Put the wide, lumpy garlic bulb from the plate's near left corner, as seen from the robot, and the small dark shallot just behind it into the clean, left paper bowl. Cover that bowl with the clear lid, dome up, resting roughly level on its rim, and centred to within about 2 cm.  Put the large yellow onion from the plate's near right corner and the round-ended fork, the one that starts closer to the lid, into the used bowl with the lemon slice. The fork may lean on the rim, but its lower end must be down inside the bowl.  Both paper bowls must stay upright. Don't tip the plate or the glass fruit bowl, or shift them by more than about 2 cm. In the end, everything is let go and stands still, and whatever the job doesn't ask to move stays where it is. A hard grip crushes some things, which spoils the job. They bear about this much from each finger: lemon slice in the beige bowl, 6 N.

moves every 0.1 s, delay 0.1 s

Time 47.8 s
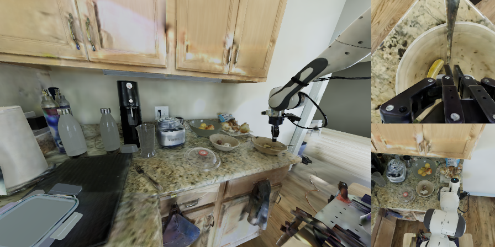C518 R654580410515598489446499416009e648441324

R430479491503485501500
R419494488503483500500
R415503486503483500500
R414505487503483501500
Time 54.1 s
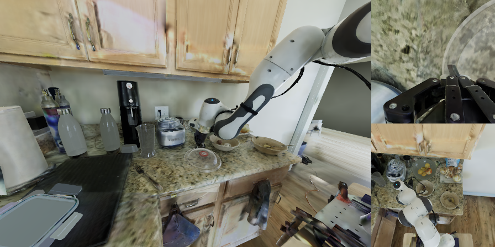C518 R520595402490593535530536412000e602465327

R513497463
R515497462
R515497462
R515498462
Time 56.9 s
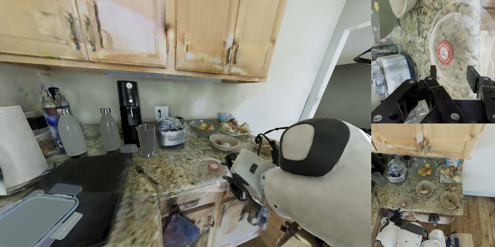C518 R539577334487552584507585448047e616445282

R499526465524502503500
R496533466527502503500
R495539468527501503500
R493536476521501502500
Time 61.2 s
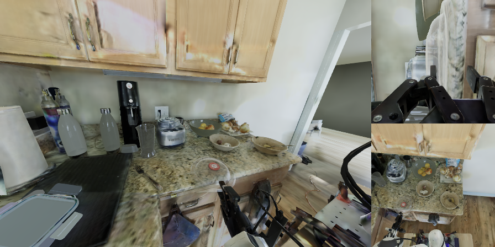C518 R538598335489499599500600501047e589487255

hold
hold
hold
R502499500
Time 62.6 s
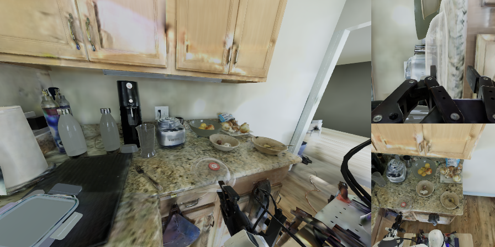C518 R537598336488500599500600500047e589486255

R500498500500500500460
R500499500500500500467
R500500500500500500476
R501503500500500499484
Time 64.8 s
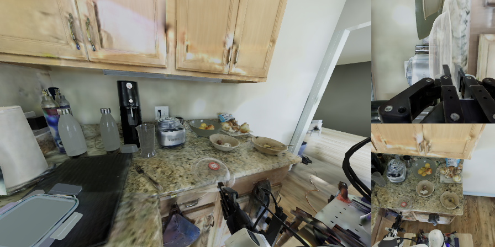C518 R537597336488500599500600500013e590485255

R501452494519500503490
R501450494518500503488
R500452494515500503490
R501440497512500503491
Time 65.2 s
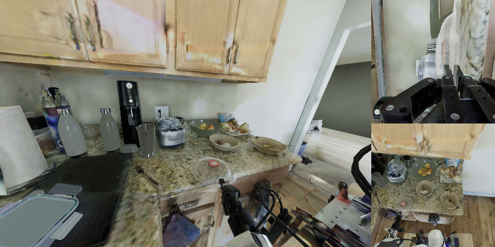C518 R537590335487491599500600509009e591485254

R501428499510501503491
R506424511507503503491
R510424521505505502491
R516439533504508502491
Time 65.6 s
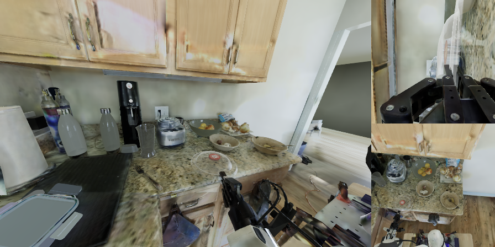C518 R537579336488485598500599515009e593480254

R520454542503510502491
R521469545503511502491
R520478548503511501491
R518482548503511501491
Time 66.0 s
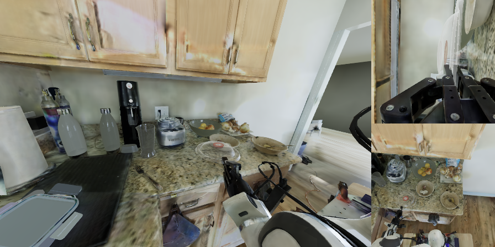C518 R542571347498485599501599515009e594473260

R517483548502511501491
R511483534503507501491
R510484533503507501491
R510484535503508501491
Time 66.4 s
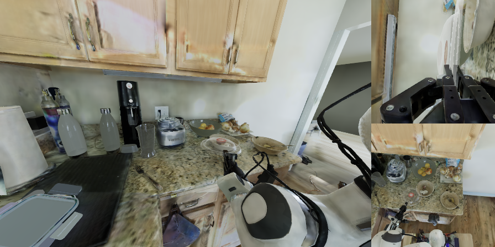C518 R548571361508487599502599513009e591473266

R511484541503509501491
R507484533504507501491
R507485536504508501491
R507486537504508501491
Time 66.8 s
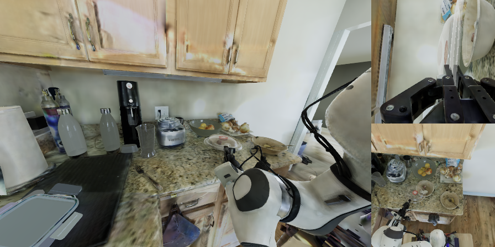C518 R553571371516489598503599511009e589473271

R509486543504509501491
R506486534505508501491
R506486536505508501491
R507486538505509500491
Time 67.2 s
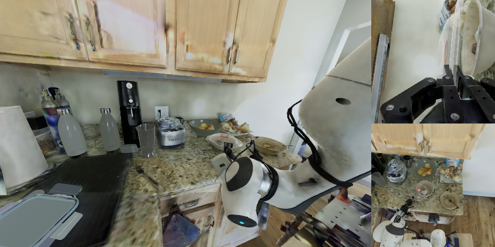C518 R557571381524490596504599510009e587475277

R508487540505510500491
R506486531505508500491
R505490528504508501491
R504492523504508501491
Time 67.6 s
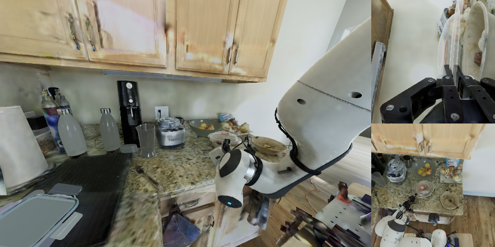C518 R560572391531490595505599509009e585477282

R503492519505507501491
R501496515505505500491
R500498510505504500491
R499499507505503500491
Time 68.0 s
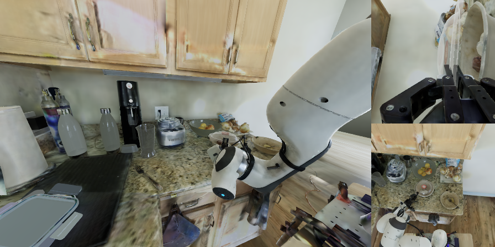C518 R562574397535490593506600508009e583479286

R499496503505503501491
R498497502505502501491
R498497501504502502491
R498499501504502502491
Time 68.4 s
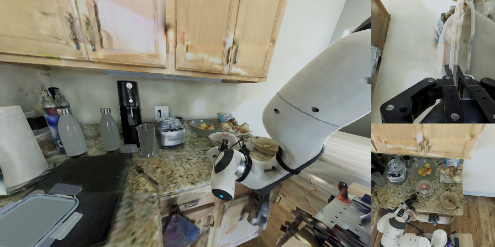C518 R562576398535489593507599509009e581482286

R499500501504502502491
R499501501504502502491
R499500501504502502491
R500499502504503502491
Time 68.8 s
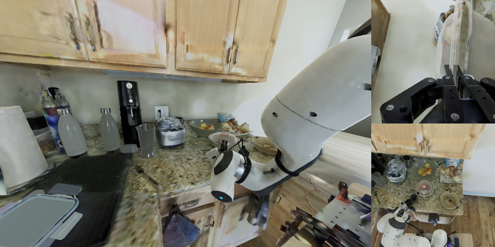C518 R562577398535489593507599509009e581484286

R500497502504503503514
R501496502504503503511
R501495502504502503511
R502494503504502502500
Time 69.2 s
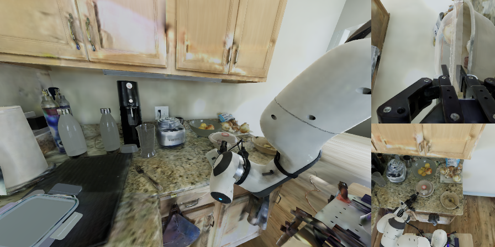C518 R561578397535489593507599509019e580485285

R503495503504502502500
R503495503504502502500
R502495503504502502500
R503495503504502502500
R503495503504502502500
R503495503504502502500
R502495503504502502500
R502495503504502502500
R502495503504502502500
R502495503504502502500
R502495503504502502500
R502495503504502502500
R502495503504502502500
R502495503504502502500
R502495503504502502500
R499494494504502502500
R496494486504502502500
R493494478504502502500
R491494470504502502500
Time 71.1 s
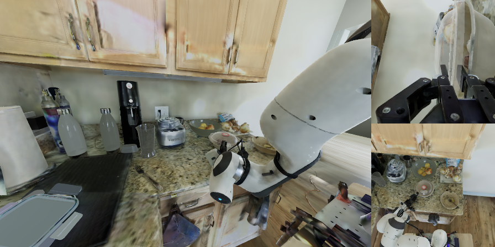C518 R561579397535489593507599509019e580485285

R490488467503503502500
R490482467502503502500
R492466472495503504500
R495449477488503506500
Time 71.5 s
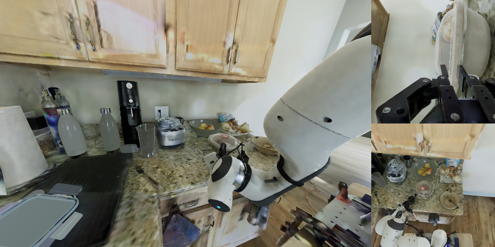C518 R557580390535491593505600508019e581483283

R503441491483503508500
R513439504478504510500
R523449520473503512500
R529460532469502513500
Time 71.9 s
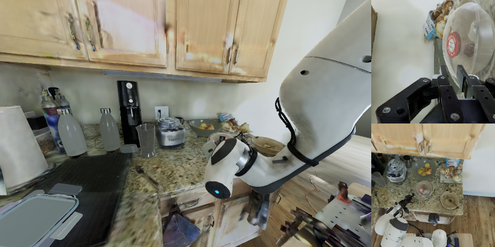C518 R553570388536508593498600492019e590469286

R535472543467502514500
R538478549466502514500
R539482551466501514500
R539484550466501513500
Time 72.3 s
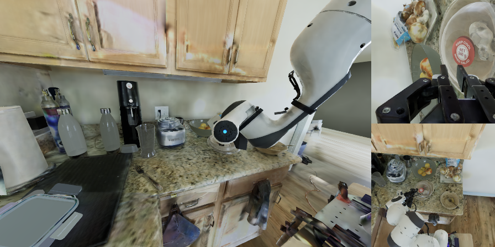C518 R559565399534540585486592463019e605452298

R541487547466502513500
R541490544466502513500
R546493546472498510540
R549495550478493507540
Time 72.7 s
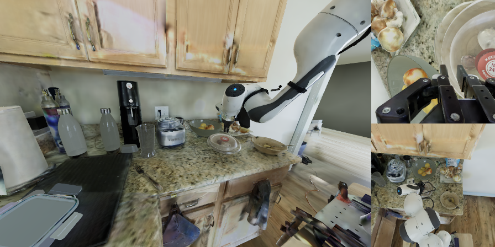C518 R570562418524575562472566430021e622444311

R558499553486488502540
R564504553492484500540
R569508551495482498540
R572513548495482498538
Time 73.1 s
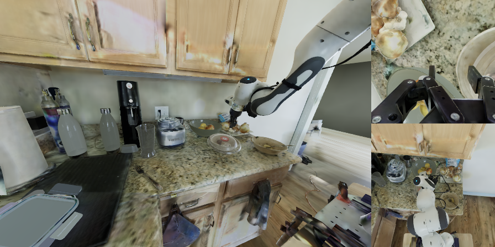C518 R587560436511584553480555419054e629444319

R573516548495481497529
R571516547496481497520
R550514532497487497511
R545514531497487498500
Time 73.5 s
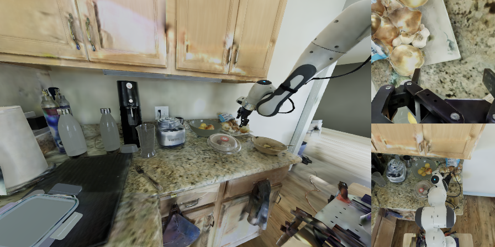C518 R607562449502585553495553415086e635445327

R527512521496491498500
R532513528495488499500
R527512524496491499500
R538514532496488499500
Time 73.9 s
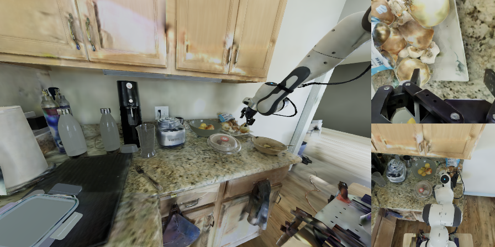C518 R620563458497585552505553415088e642447333

R547516538495486499500
R547517539495485500500
R546518538494486500500
R533518531493488501500
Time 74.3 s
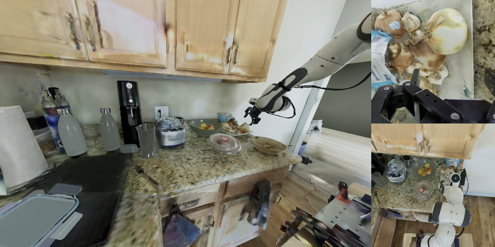C518 R638564469491585552519553417088e655451341

R520518524493489502500
R503516514493492502500
R493514505493495502500
R487513498493497502500
